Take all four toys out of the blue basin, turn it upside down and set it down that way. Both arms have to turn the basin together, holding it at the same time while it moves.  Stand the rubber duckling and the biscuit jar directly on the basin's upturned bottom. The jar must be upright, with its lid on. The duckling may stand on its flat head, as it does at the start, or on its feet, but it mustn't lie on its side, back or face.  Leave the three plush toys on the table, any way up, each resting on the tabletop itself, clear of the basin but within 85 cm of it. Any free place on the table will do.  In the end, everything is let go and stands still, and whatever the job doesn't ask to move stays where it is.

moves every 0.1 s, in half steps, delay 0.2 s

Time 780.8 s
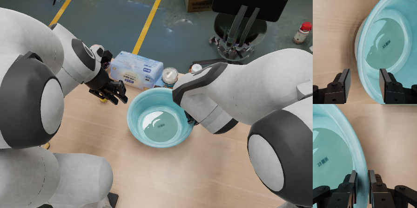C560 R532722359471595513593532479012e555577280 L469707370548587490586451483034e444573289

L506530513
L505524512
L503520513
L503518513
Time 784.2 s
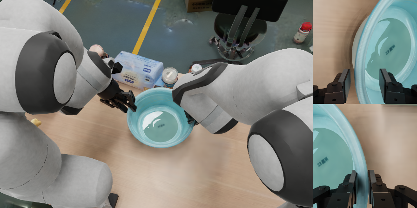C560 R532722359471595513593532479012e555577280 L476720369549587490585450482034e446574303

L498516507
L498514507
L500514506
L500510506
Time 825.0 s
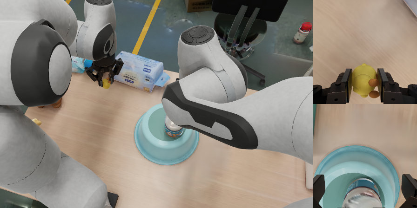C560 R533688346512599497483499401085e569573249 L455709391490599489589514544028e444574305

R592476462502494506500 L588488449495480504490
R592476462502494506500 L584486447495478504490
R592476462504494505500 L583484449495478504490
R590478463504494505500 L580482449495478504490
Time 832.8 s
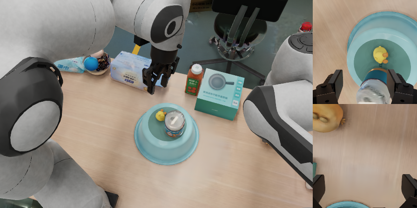C560 R577678332509600498486500401085e579584217 L501682367486595473569529566050e446573295

hold
hold
hold
hold
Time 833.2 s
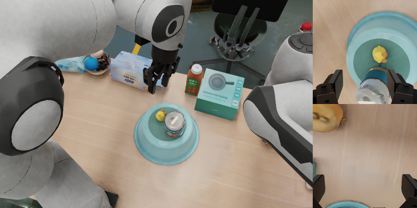C560 R577678332509600498486500401085e579584217 L501682368486595473569529566050e446573295

hold
hold
hold
hold
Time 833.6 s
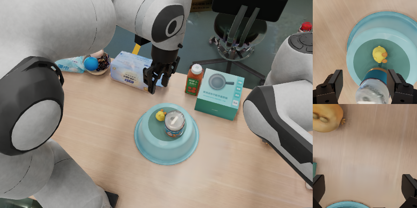C560 R577678332510600498486500401085e579584217 L501682368486595473569529566050e446573295

hold
hold
hold
hold
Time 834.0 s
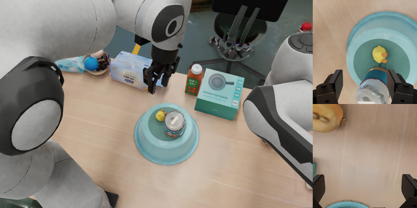C560 R577678332510600498486500401085e579584217 L501682368486595473569529566050e446573295

hold
hold
hold
hold
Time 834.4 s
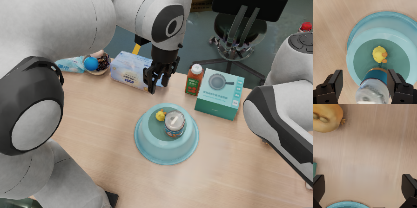C560 R577678332510600498486500401085e579584217 L501682368486595473569529566050e446573295

done
